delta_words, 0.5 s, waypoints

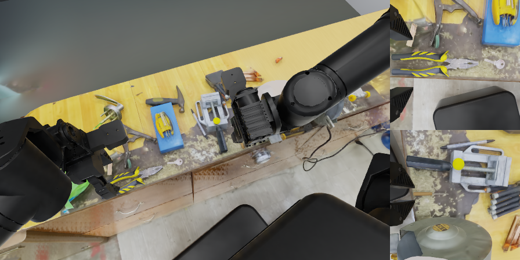R 147 597 270, 12 97 23, 95 -18 26, 20. L -229 598 151, 5 100 3, 39 1 -92, 74. Camera 701, 0 90 44, 100 0 0

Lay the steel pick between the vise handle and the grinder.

done
